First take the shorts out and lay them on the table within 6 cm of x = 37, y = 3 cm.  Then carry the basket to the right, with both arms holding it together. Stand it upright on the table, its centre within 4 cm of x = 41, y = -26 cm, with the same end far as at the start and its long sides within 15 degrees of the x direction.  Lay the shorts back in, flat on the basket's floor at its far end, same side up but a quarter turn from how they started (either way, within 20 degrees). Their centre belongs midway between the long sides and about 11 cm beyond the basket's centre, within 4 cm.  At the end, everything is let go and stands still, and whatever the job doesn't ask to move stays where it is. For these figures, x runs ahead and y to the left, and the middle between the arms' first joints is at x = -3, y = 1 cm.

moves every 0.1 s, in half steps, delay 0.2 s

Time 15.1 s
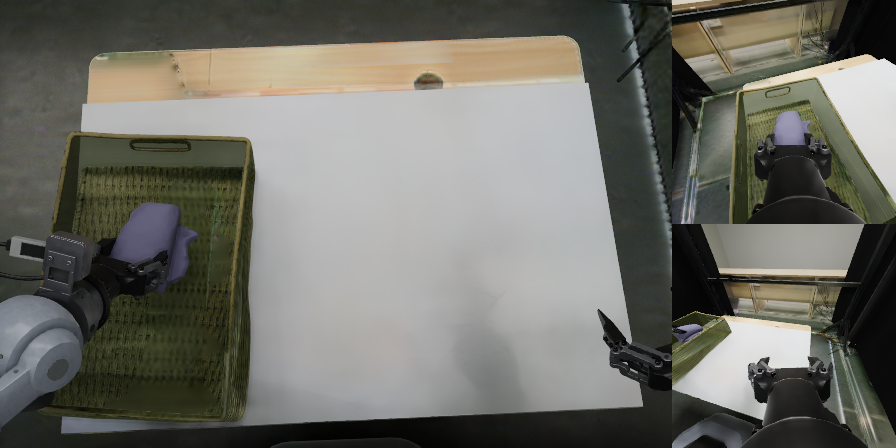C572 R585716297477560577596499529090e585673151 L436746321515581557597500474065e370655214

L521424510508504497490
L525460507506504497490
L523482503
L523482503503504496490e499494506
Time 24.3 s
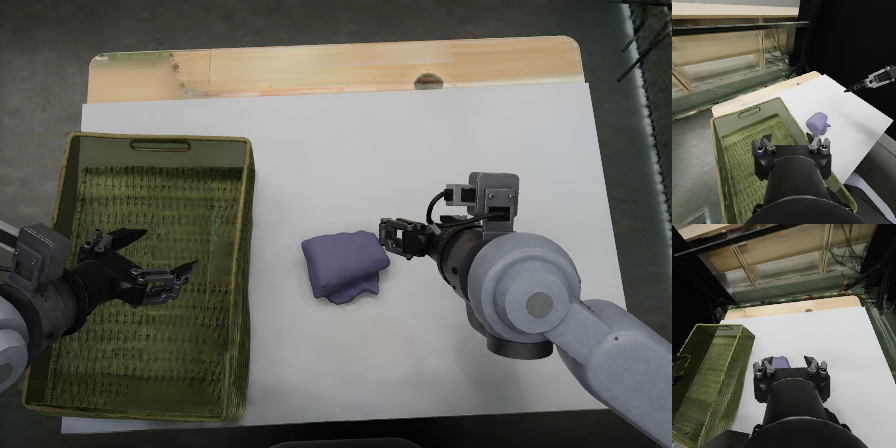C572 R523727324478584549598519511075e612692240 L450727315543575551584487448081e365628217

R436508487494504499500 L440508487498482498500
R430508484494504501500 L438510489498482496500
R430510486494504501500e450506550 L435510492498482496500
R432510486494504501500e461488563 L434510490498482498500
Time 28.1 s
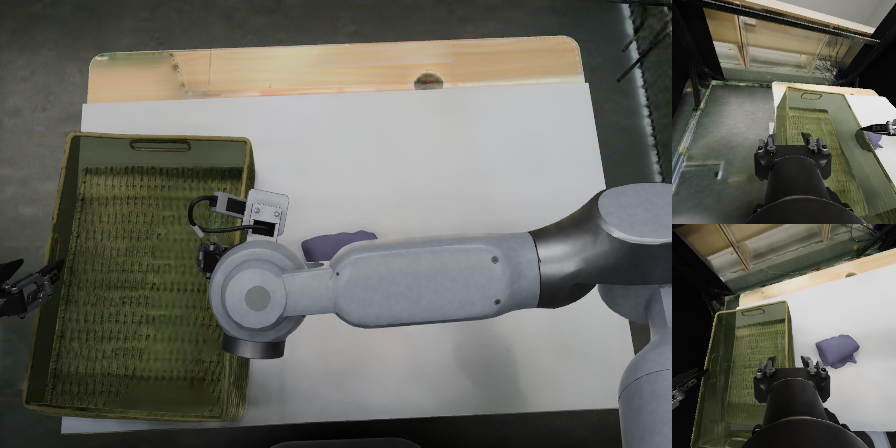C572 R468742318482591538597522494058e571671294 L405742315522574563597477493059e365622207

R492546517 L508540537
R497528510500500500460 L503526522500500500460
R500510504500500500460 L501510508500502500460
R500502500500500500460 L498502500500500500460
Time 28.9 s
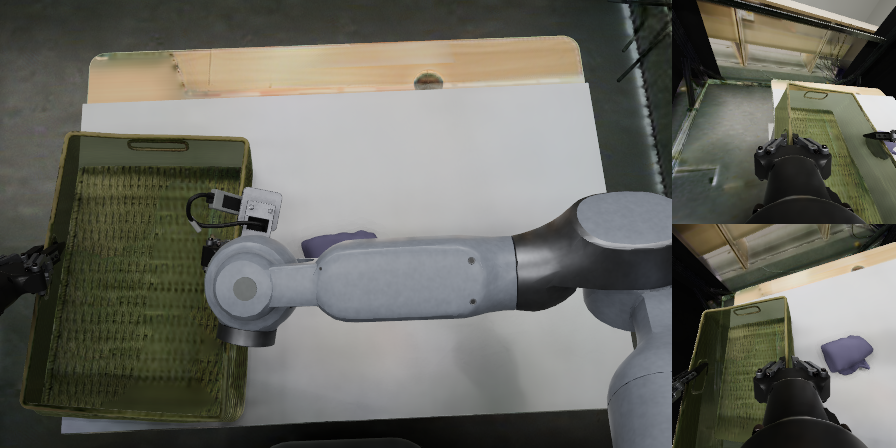C572 R466751322483591538597521493014e569673293 L407750323523574563597477492011e365629217

R516456500 L516454500
R530412500 L530410500
R536380512 L537380510
R538378512 L539378507
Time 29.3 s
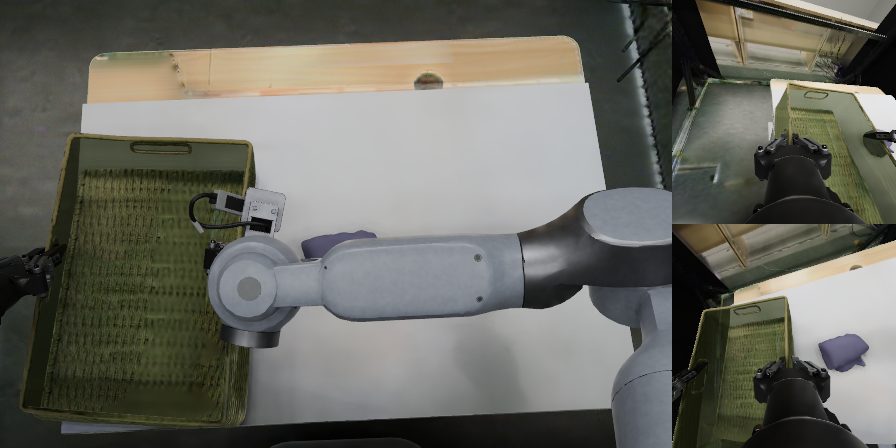C572 R468747320483591537598521493014e571671294 L409746321522575562597477493011e365628215

R523424509 L525424505
R507468509e505476509 L509470505
R502496504e499486506
R502496504
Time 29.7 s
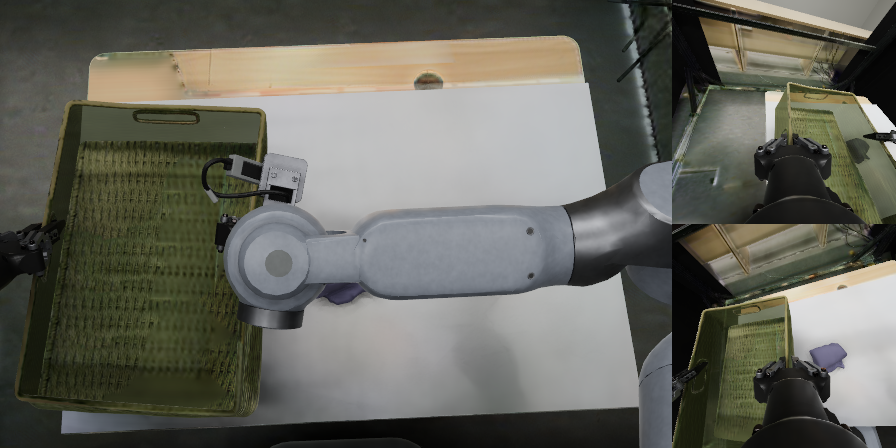C572 R473730322483591538597521494014e577663297 L414728323522574563597477492011e365623207

R500496504
R500496504
R500496504
R500496504
hold
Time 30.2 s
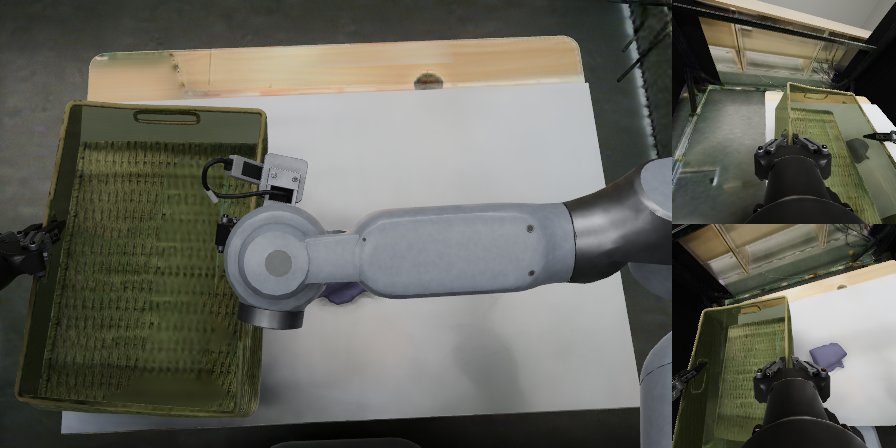C572 R474729322483591538598521494014e577662297 L414728323523574563597477492011e365623207

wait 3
R529500507 L529500505
R556500509 L555500508
R570498514 L572498512
R570498514e565464488 L570498512
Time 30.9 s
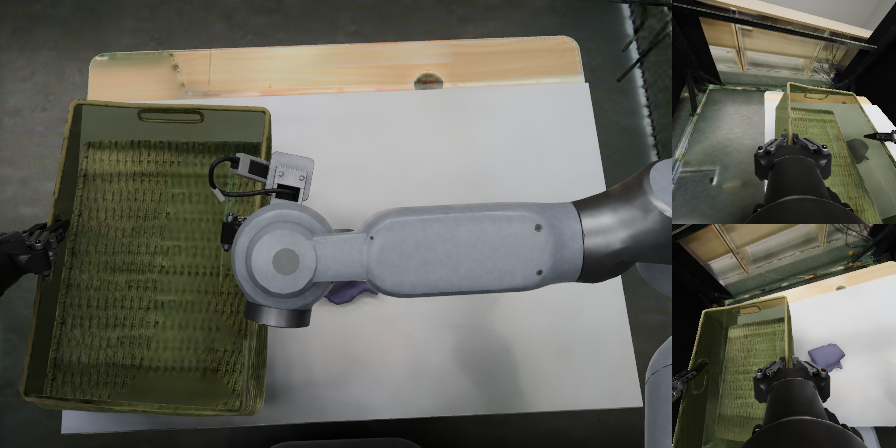C572 R477729322482591538597522494014e580661297 L418728323522575563597477493011e365624208

R570498514e567458486 L572498512
R572498516 L572498512
R570500514500498498490 L572498510
R570500514 L572498510500500500490
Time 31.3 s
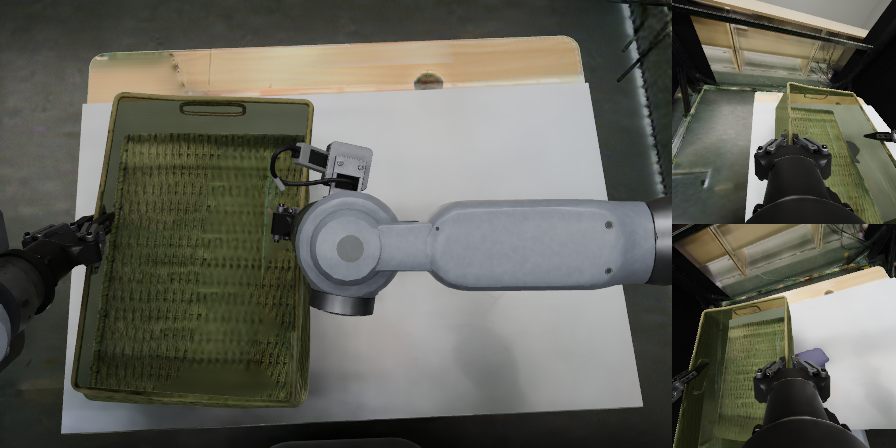C572 R490729325482591538597522494014e594655294 L431727325522574563597477493011e365629217

R572500512 L572498512
R572500512 L572498512
R570500512 L572498512
R570500512 L572496512500498500490e518554550
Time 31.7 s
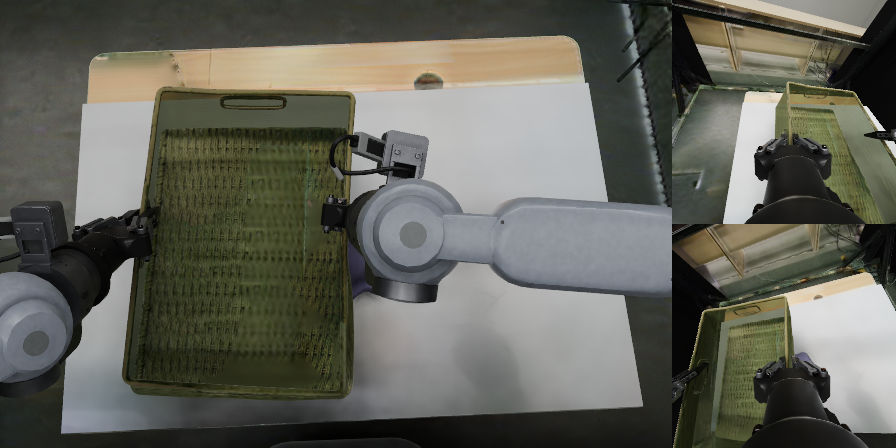C572 R504729327482591538598521495014e607651287 L445727327521575563597478493011e366635227

R572500512 L572496512e522558550
R572502512 L574498509
R572502512500498500490 L572498510
R572500514e548494444 L572498512
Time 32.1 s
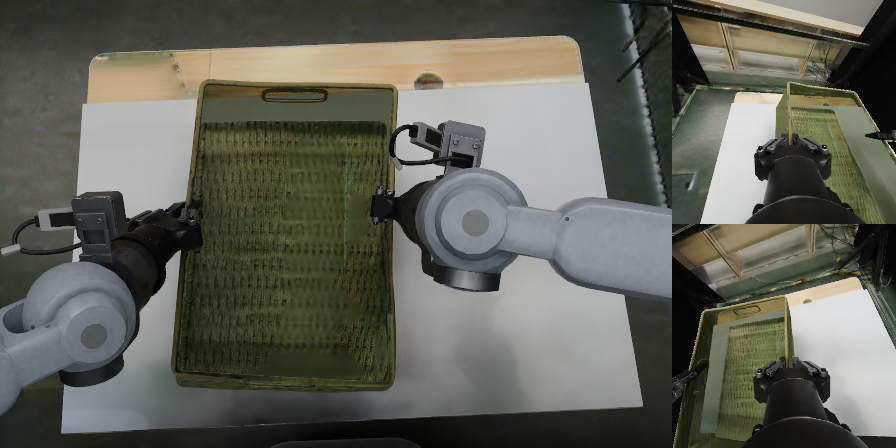C572 R518728330482591538598521495014e618648278 L458727330520575563597478494011e370645238

R572500514e542498445 L572498512
R570500514 L570500514
R570502514 L570500514500498498490e546556549
R570502516 L570500514e550558546
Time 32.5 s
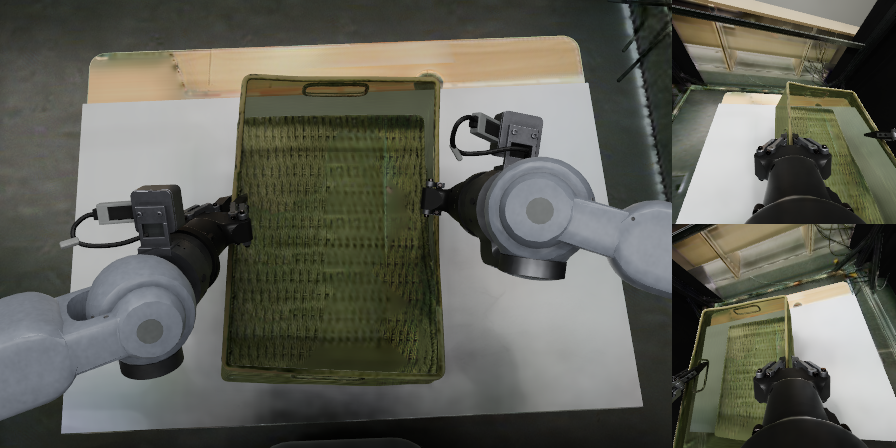C572 R531728332482591538598521497014e627645268 L472727331520575563597478494011e376653249

R572500516 L572502514
R572500516 L572500516
R570500516 L570500516
R571498518500500500490e521492453 L570500516
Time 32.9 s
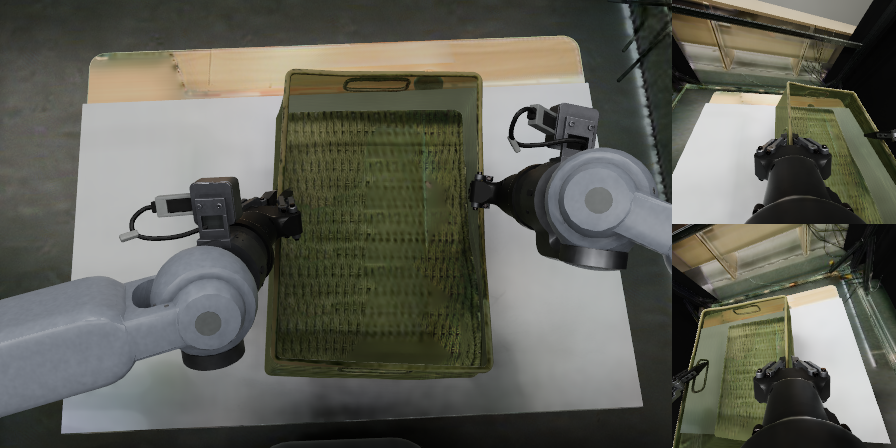C572 R545728334482591537598521496014e634641258 L486727333520575563597478495011e386663259

R573498518e519494455 L570500514
R570500516 L570500514500498498490e567538538
R570502514 L570502512e569536536
R572502514 L572504512
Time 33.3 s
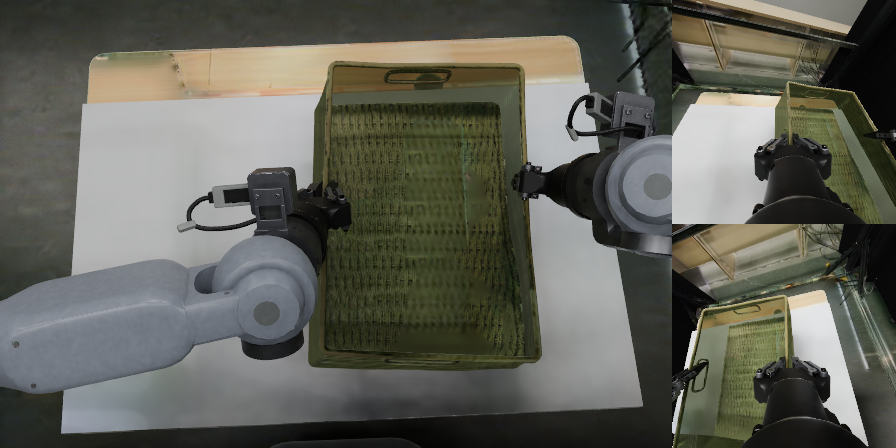C572 R559728337481591537598521497014e638639249 L500726336520575563597477495011e397669269

R572502516500500500490 L572502514
R572500516 L570500514
R572504516 L570504514500498500490
R572508514 L570510512
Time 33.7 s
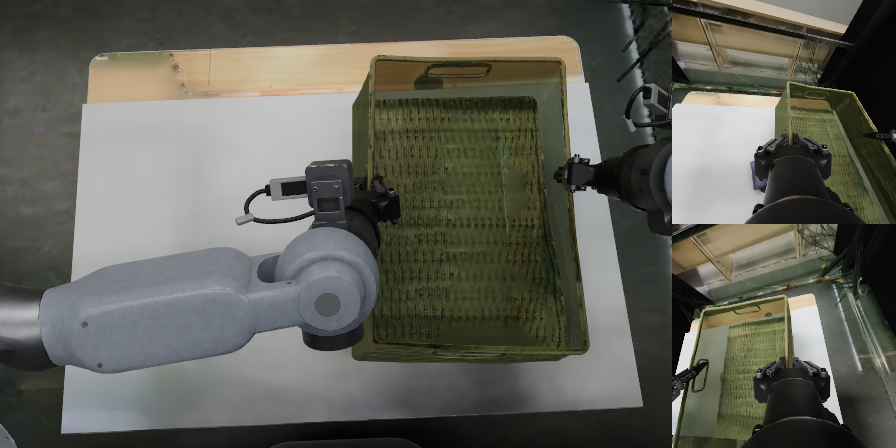C572 R572728339481591537598521498014e640636242 L513726338520575563597477496011e411674275

R568520512 L568520512
R566528510 L564530511
R555544508498500500490 L553546508
R549556506 L547556506
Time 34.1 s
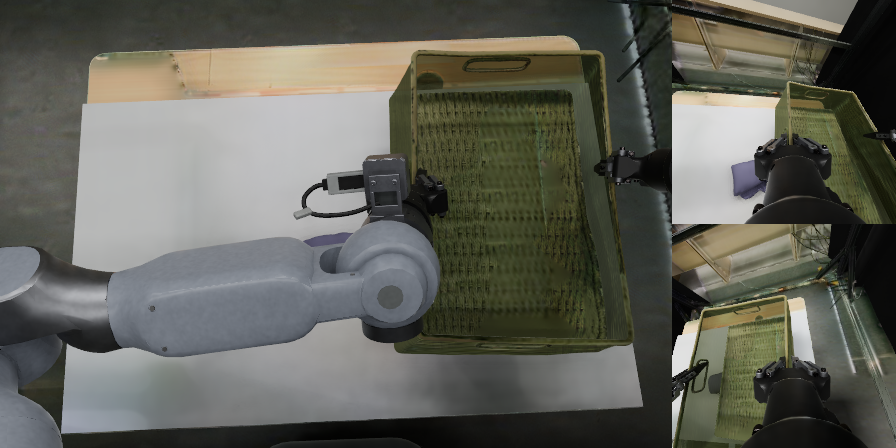C572 R586730342481591538598521498014e642634238 L527728340520574564597477497011e423677280

R532562502 L530562502
R520556502 L518558502
R514546500 L510548501
R510528499 L506528499
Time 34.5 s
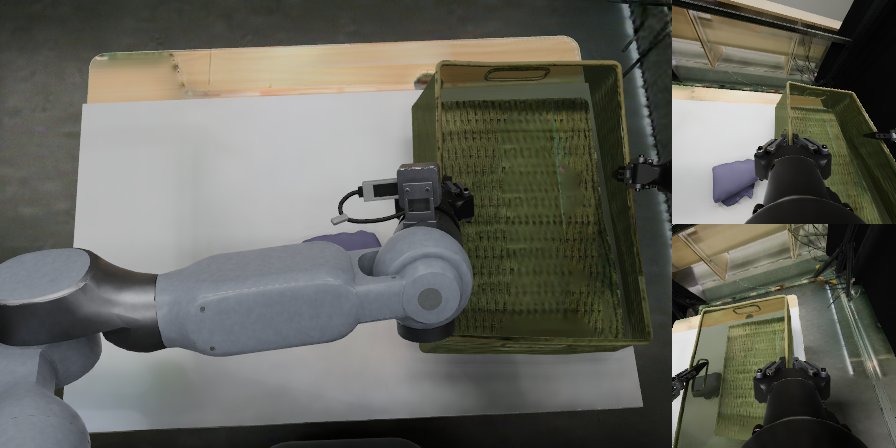C572 R593739344481591538598521499014e641635239 L535737341520574564597477496011e431681281

R506524499 L504524500
R504524502 L502526502e508500503
R504526500 L502528500e508498503
R504520500 L502522500
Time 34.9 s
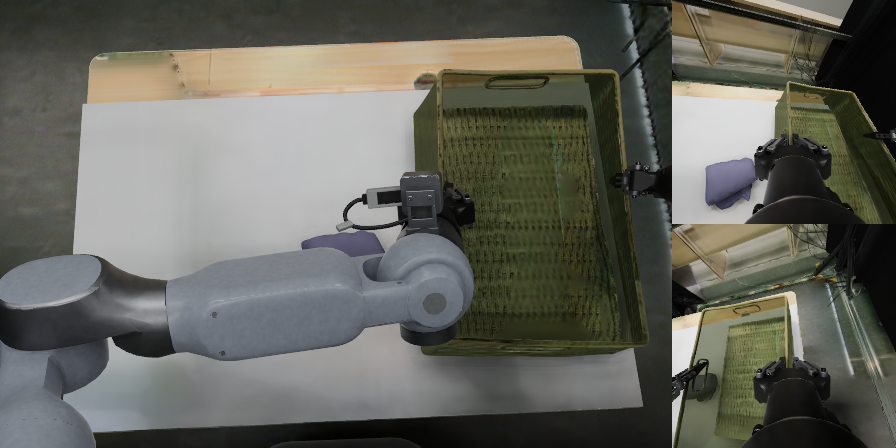C572 R594745344481591537598521499014e641637240 L536743341520574564597477497011e433682280

R504518500 L502518500
R502516500 L500518500
R502516500e497494512 L500518500
R502516500e497492512 L500516500
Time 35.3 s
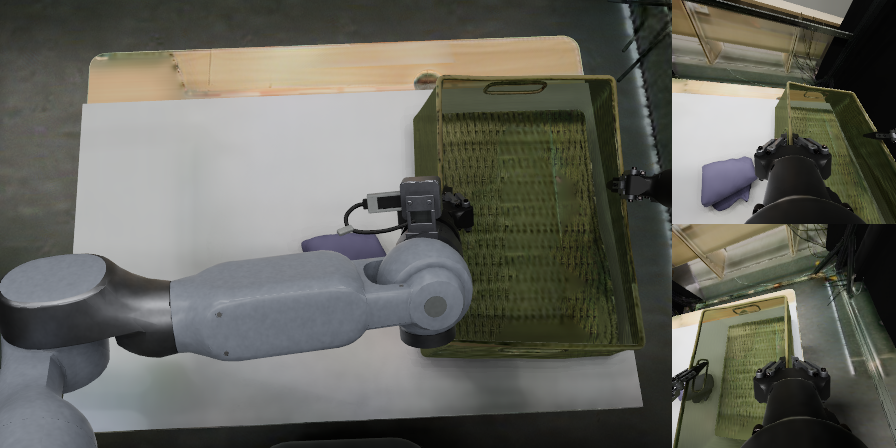C572 R595748344481591537598521498014e640638242 L536746341520574564597477496011e433682280

R504512502 L502514502
R504508502500500500526 L502510502500498500530
R504504502500500500526 L502506502500498500530
R502504498498500500523 L502504502500498500525
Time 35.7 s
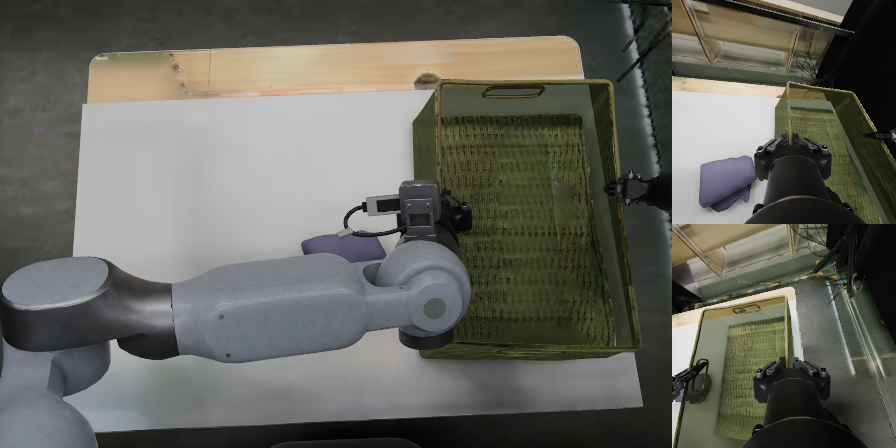C572 R595750344481591537598521498015e640637243 L536749341520575564597477497012e433683279

R495506493498500500507 L504500502500498498508
R495506493 L504500502
R493508491
R495506493 L502498502
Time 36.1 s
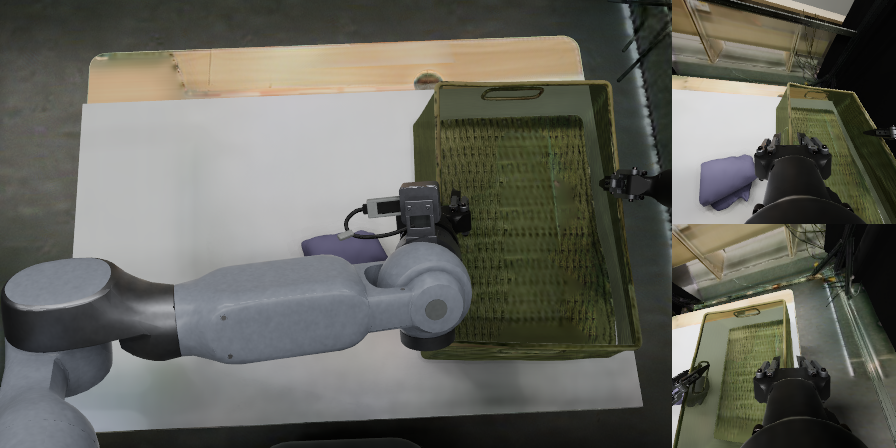C572 R596750345482591538598520498039e640637243 L535750341519575564597478497039e434683279

R495506495
R498504496
R498502496
hold
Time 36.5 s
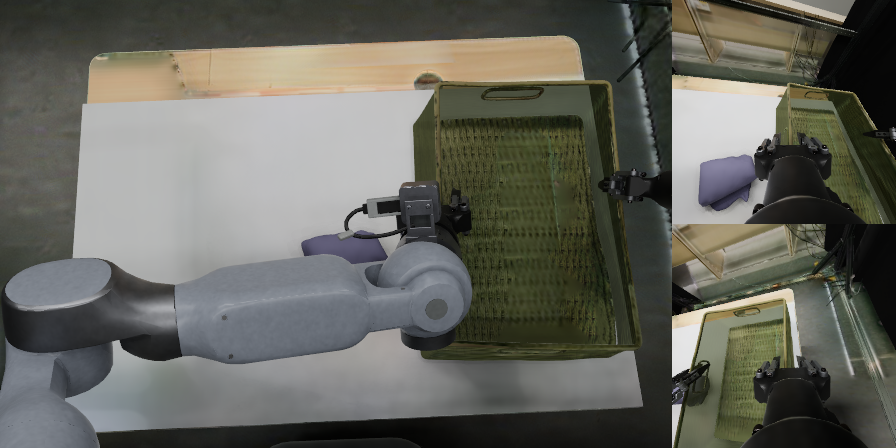C572 R596750344482591538598520498039e640637243 L536750341519575564597477498039e434683279

hold
hold
hold
R503454494502486500512 L497456488500502502512
R507406487506470497512 L491410477502504502512
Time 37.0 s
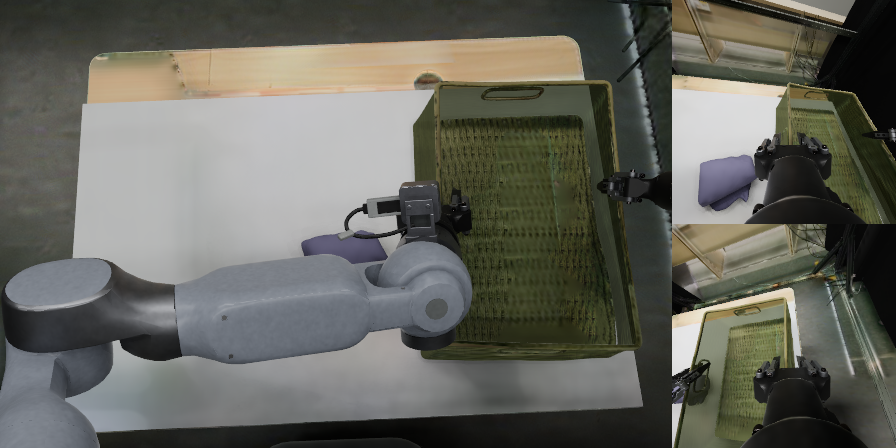C572 R595751344482591538598521498039e640637242 L536749341519575564597477498039e433683279

R503384496511466495518 L480384470504508500519
R487396491512464497511 L463392464504510500513
R466424488510462497513 L452420467506512501513e435476492
R464446486509462495508 L450442472506512501508e432478486
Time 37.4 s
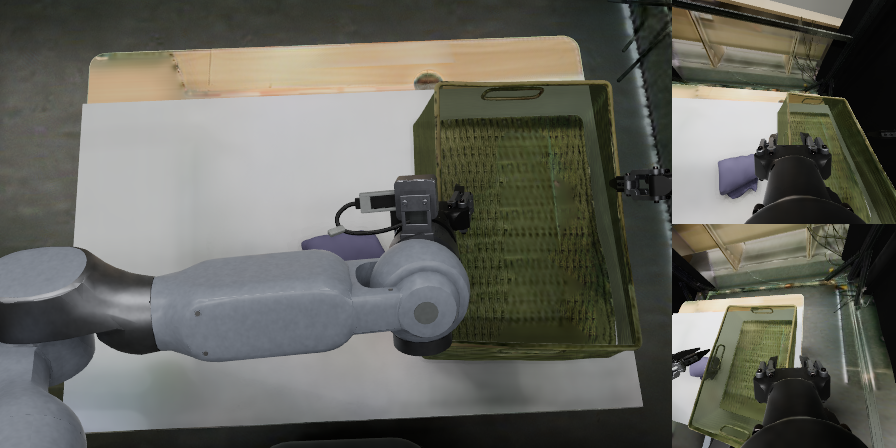C572 R595735341476590536596518519056e642631236 L531735337519575564598479496056e428679281

R446468484509462495509 L443464475504512503508
R438480485509462495505 L439470477504512503505
R430492484508462497506 L437480477506512501505
R426494489508462497500 L435486476506514503500
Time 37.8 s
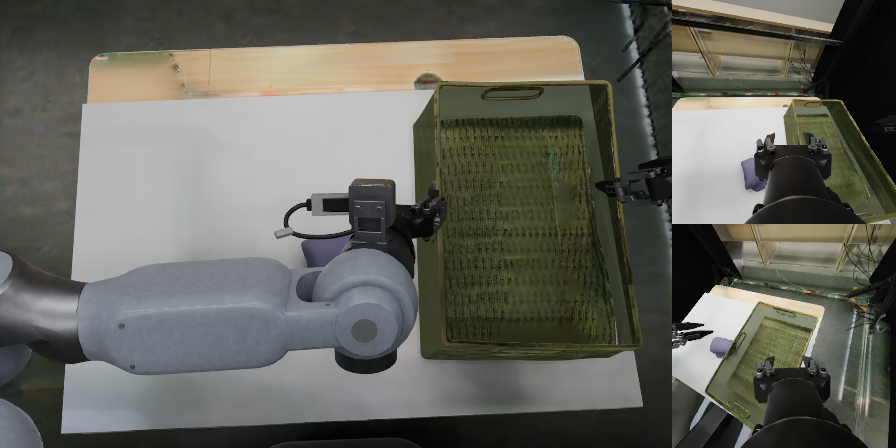C572 R586725337469589534588513545068e642625235 L520725333522573565597481488068e414674278

R428498486507464495505 L433490476504514503500
R428500484510464497500 L435488478504512503500
R428500484510462497505 L433488480506512503500
R427502482507462495500 L435488478506514503500
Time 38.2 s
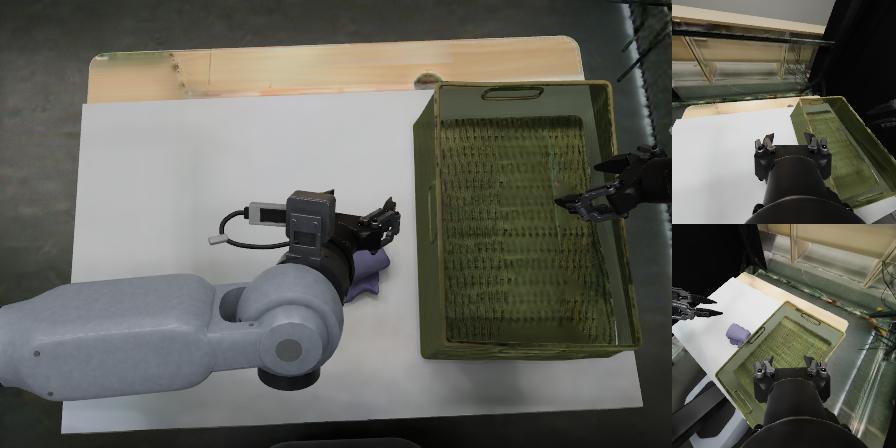C572 R572725335463588530573508567073e641624240 L506723330526571565596484479072e398667270

R426500485507462495505 L431490478505512505506e429466428
R427502482508464497500 L433488478505512505506e434466423
R429502482508464497505 L435490478504512503506
R429502482507462495500e478482553 L431490478504512503500
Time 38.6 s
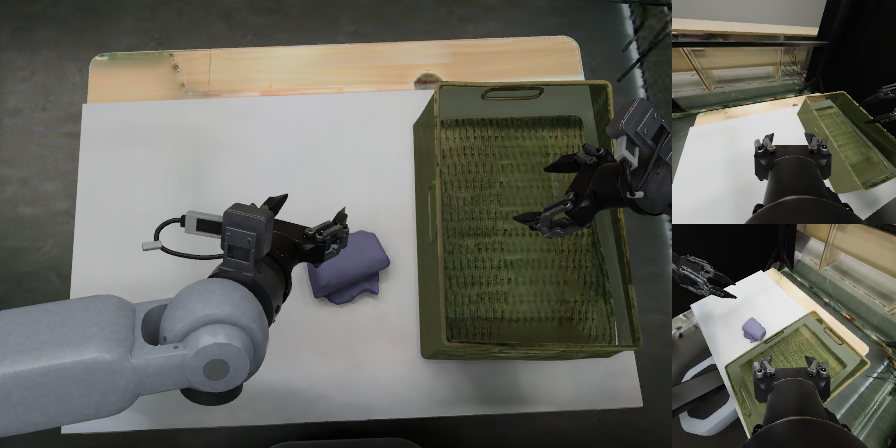C572 R557725331458588525553501585079e639623247 L492721327530569566595488470075e383659258

R428502484507462495505e473480560 L433492478504512503500
R430502486507462495500 L431492478504512503500
R432508486508462497505 L433492478505510505505
R432512488510462497500 L431490478507510505505
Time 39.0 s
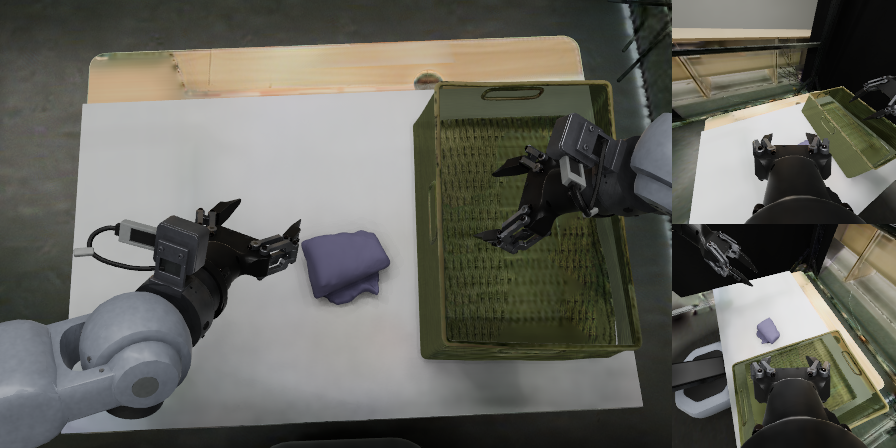C572 R542726327455588517529496596084e634621258 L479720324534568565592491462079e372649242

R436520487509462495500 L435490478504512503506
R436524485507462495500 L429494478504510503500
R442528491507466495500 L436494484504510503500
R455526493506472497500 L442498485502508504500
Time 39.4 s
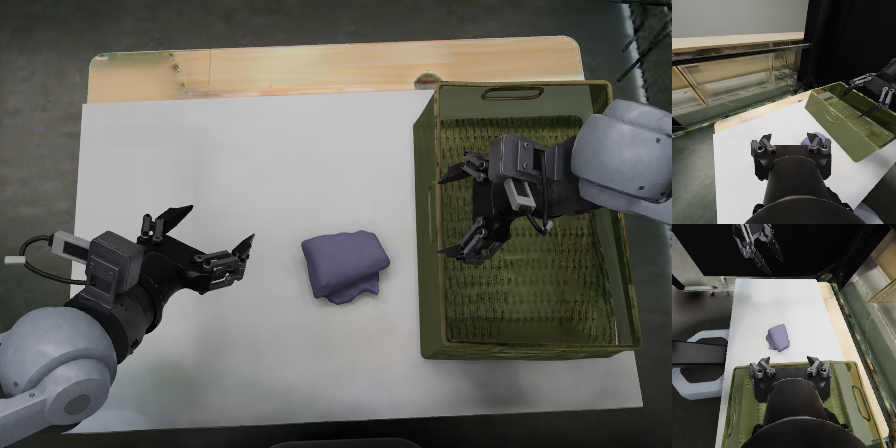C572 R528728324454588510501489599088e627619270 L465718320538566565589495454084e366637226

R465522494504478498500 L449500492503504506500
R484514500504488498500 L467500496
R486512502504490498500e490514513 L477500497502502502500
R484512502504488498500e488514514 L475500495
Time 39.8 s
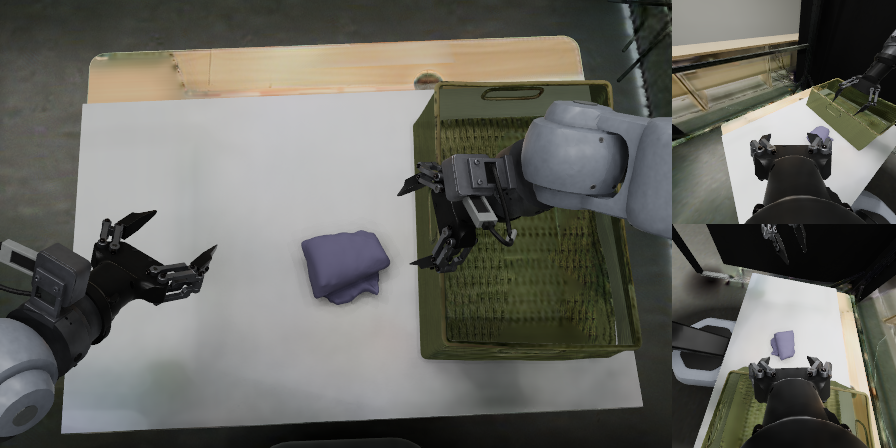C572 R519733322454589505483486597088e620620279 L456717317540565565586498449086e365628215

R480510500502488500500 L469504496500502502500
R484508502502490500500 L477502497
R490508503502492500500 L480502498500502502500
R490506501502494500500 L482500498
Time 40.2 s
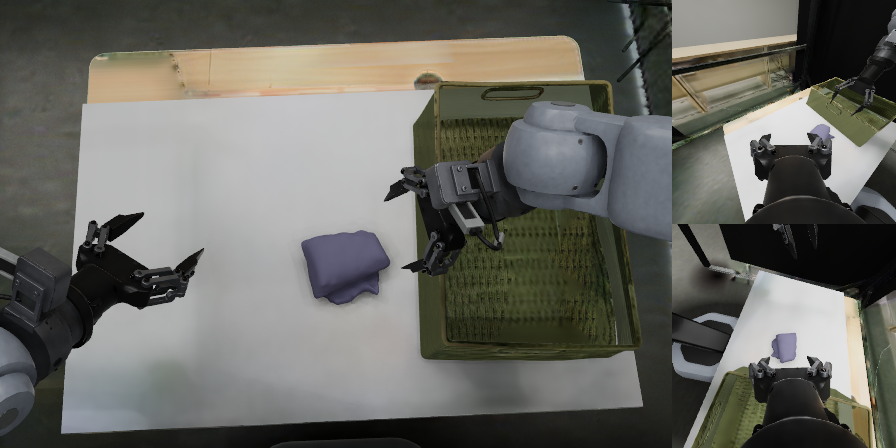C572 R516735321455589503475485596088e618622282 L452717316541565564585498447086e365625212

R492508503502494500500 L482500498502500504500
R490508501502494498500 L484500498
R492508503502494498500 L485500496500502502500
R496504502 L490500497
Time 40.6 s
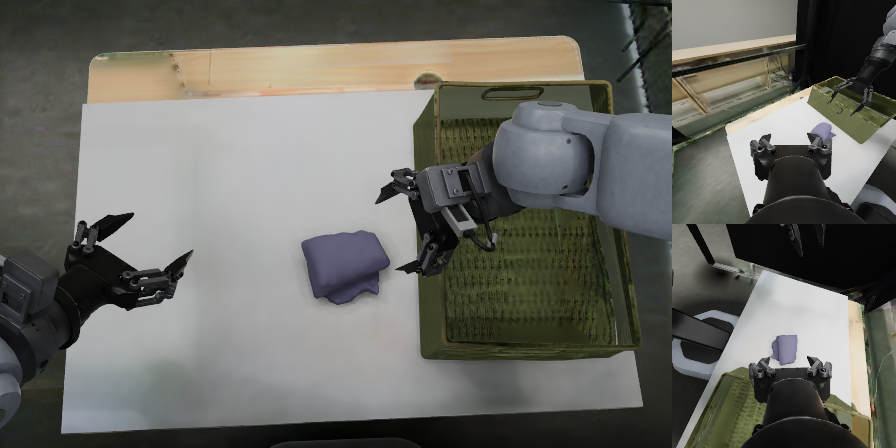C572 R514737321455589501471484594088e616622284 L449716316541564565584500447086e365624209

L490502501
L494500501
L496500500
L496500500
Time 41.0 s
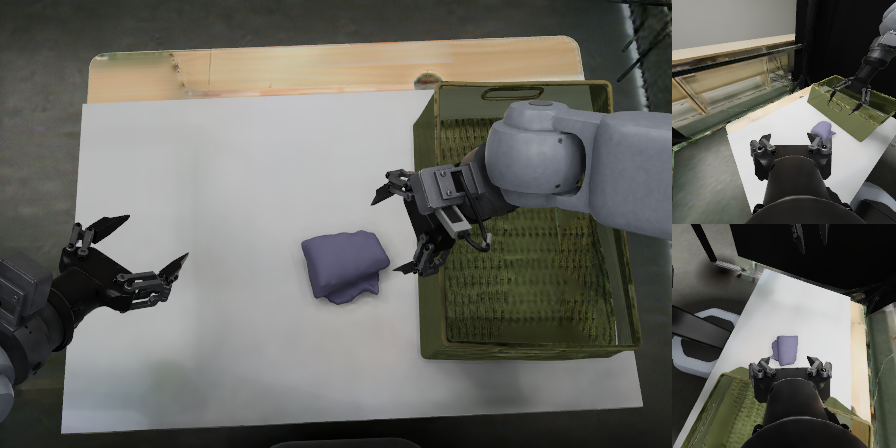C572 R513738321456590501469484594088e614622285 L448717315542565564584500446086e365623208

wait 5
R488524499
R476548501
R472562499
R474562501500502500500
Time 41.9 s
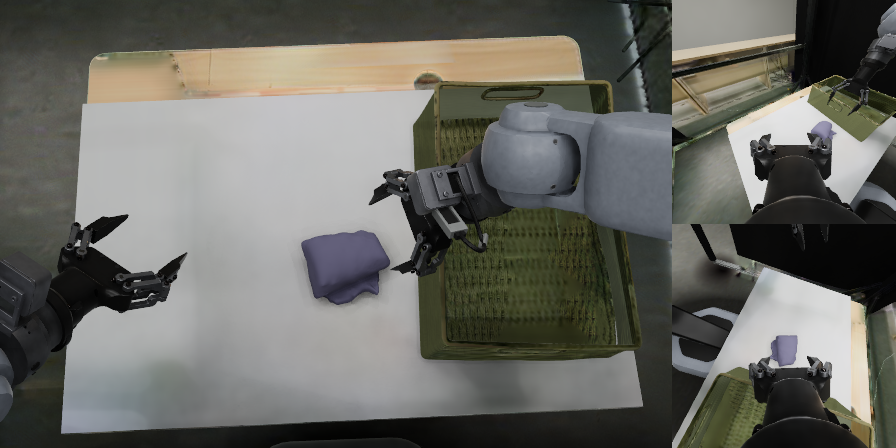C572 R512740321456590501468483593088e613624286 L448717315541565564584500446086e365623208

R472562501e476554515
R472562501e475558513
R472562503
R472560505502504502500
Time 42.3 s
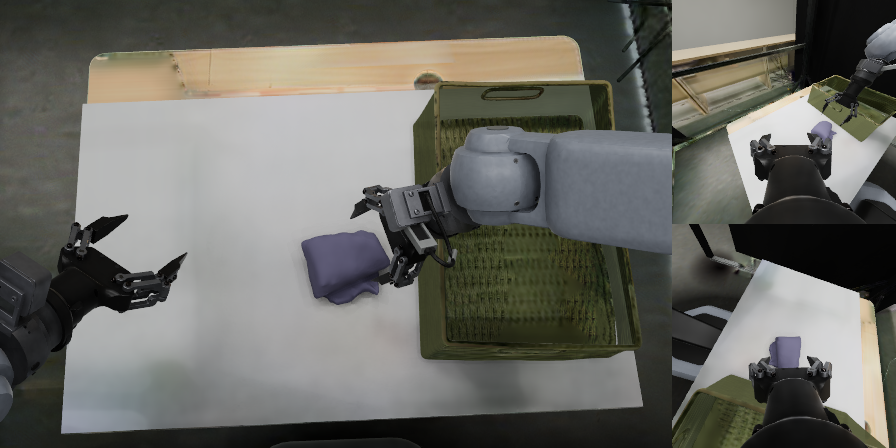C572 R506753321456590501468483593088e606633291 L448717315541565564584500446086e365623208

R474554505
R478548501
R488526503500500500460
R496508502500500500460
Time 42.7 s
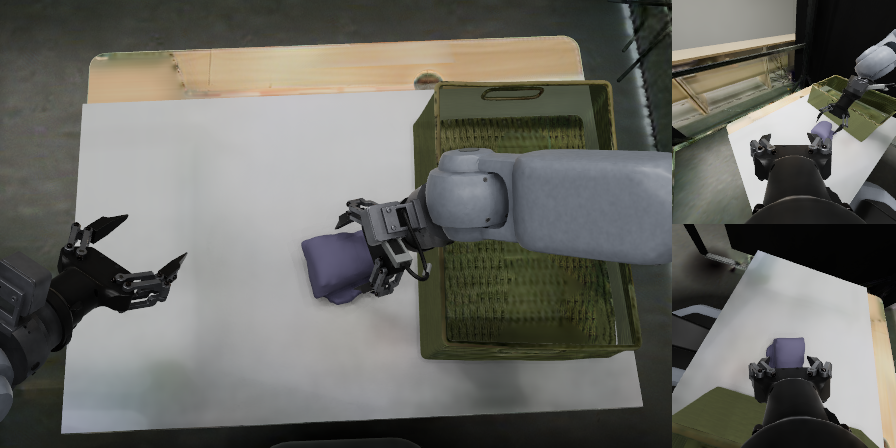C572 R501765321455589502470483594088e601641294 L448717315541565564584500446086e365623208

R500498504500502500460
R500500504500502500460
R502500502500500500460
R502500502500500500460
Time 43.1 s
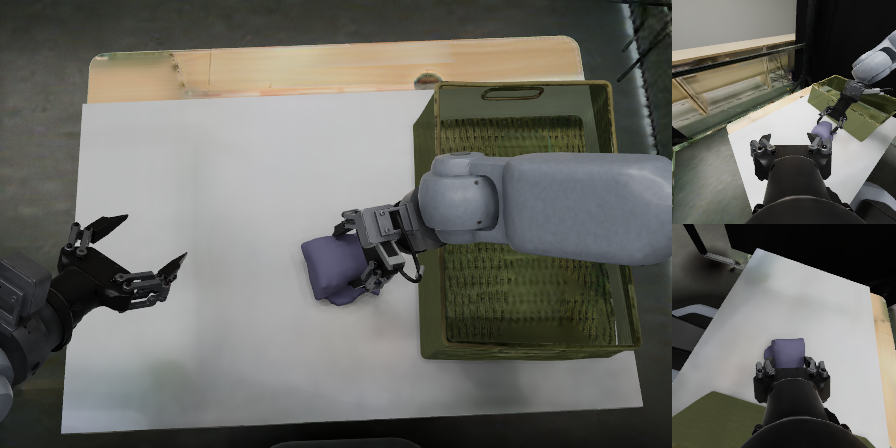C572 R500767321455589502470483594067e599643294 L448717315541565564584500446086e365623208

R500464502
R500428502
R494402503e536462484
R492400501e536468482
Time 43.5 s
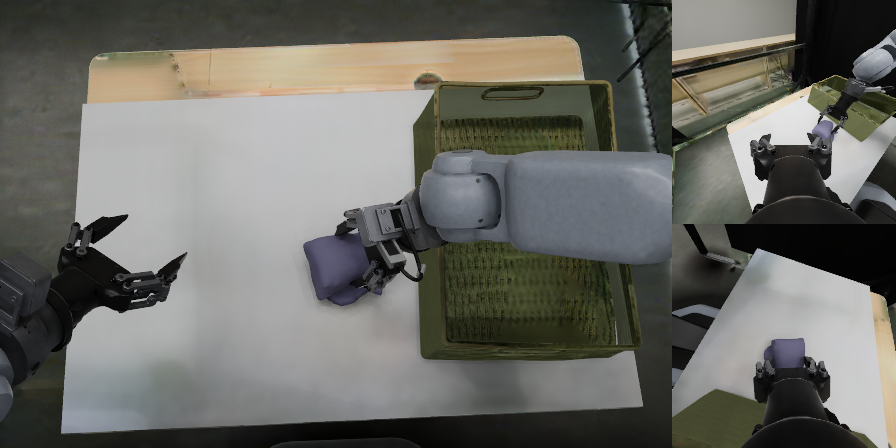C572 R501763321456590502470484594067e601642294 L448717315541565564584500446086e365623208

R494402499
R492402501
R494402499
R494402499
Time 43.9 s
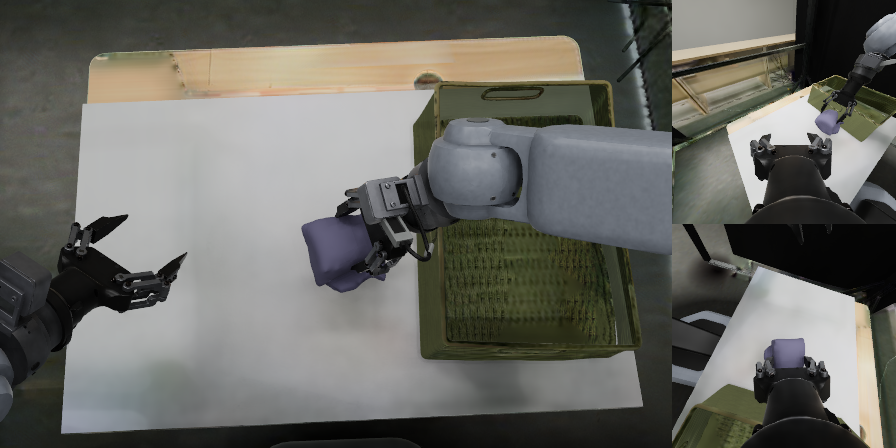C572 R500745321456590502470484594067e607634291 L448717315541565564584500446086e365623208

R496440500
R496476500
R499498494
R497498494
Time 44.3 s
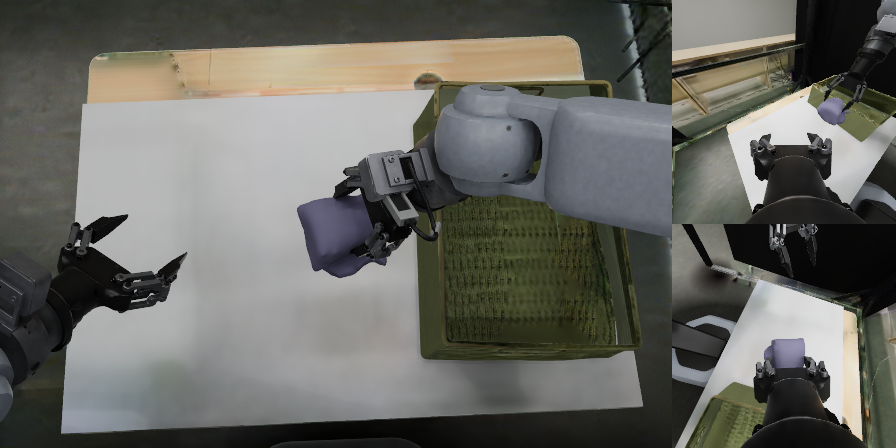C572 R500731322455589502470483594067e610627289 L448717315541565564584500446086e365623208

R498498496
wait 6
R524498515500506500490
R548496529500510500490
R561496537502514500490
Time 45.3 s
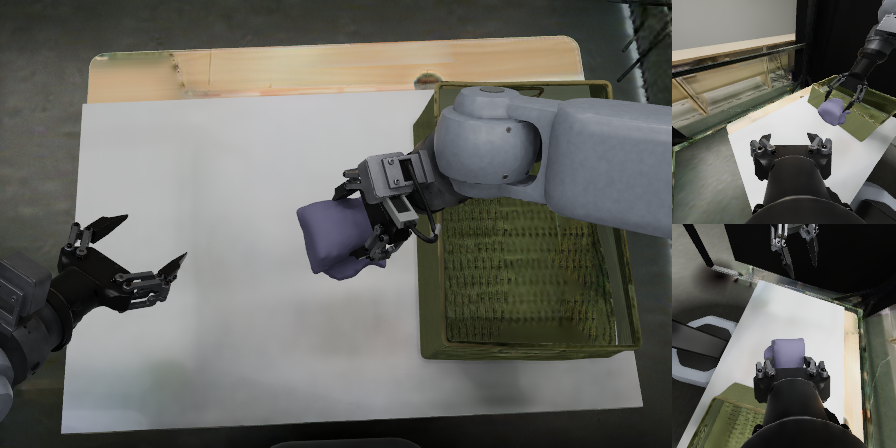C572 R500730322455589502470483594067e610626288 L448717315541565564584500446086e365623208

R561496539502514498490
R563496539500512498490
R561494541500512500490
R564496543502514500490
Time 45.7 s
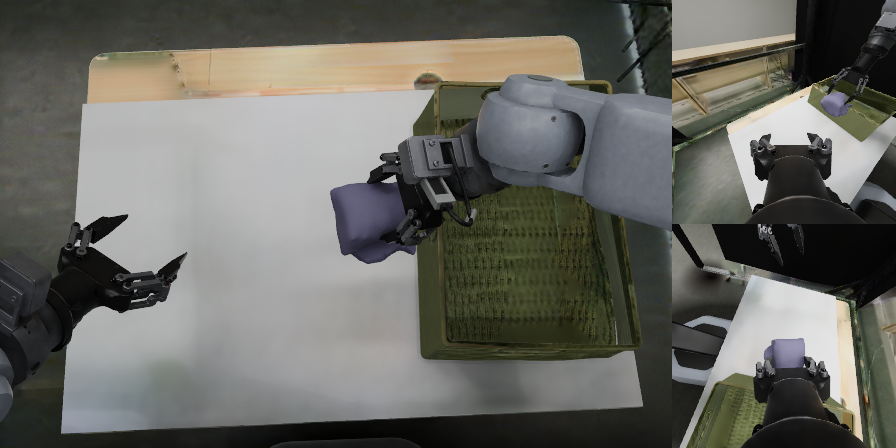C572 R511729327456589505478483596067e616625283 L448717315541565564584500446086e365623208

R563496541502514500490
R563496539502512498490
R563496541502512498490
R561496541500514500490e521510475
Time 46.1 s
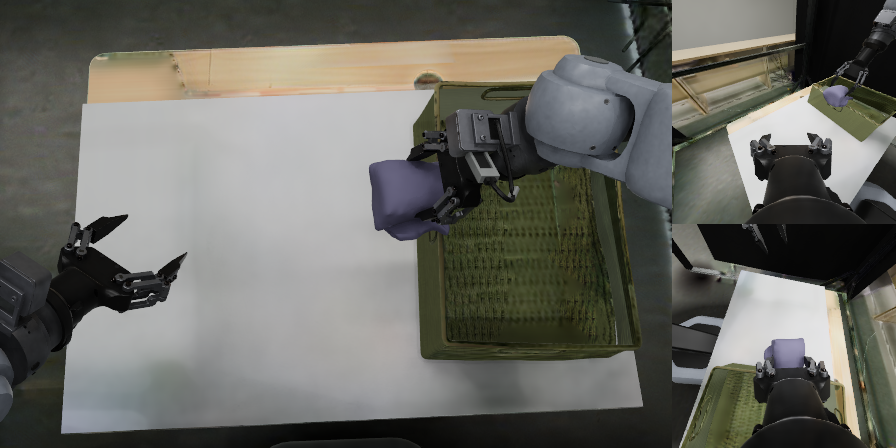C572 R523728335456589510487483598067e622625278 L448717315541565564584500446086e365623208

R565496541500514500490e521512473
R563498541500514500490
R561498541502512500490
R563498539502514500490
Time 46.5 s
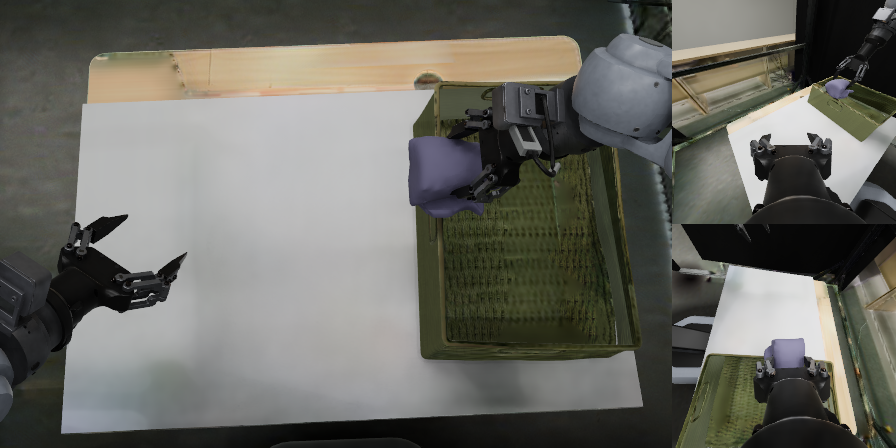C572 R535727342457589513496483599067e626625273 L448717315541565564584500446086e365623208

R565500539500514498490
R563506539500514498490
R559512541500514500490e507518489
R559526537500514500490e505524491
